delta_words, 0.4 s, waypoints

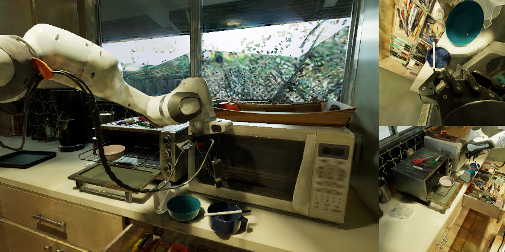R 87 313 659, 21 98 -6, -19 10 98, 36. Camera 437, 0 18 98, 100 1 0

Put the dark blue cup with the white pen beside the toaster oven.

R right 3 down 44 tipaway 0 close 1
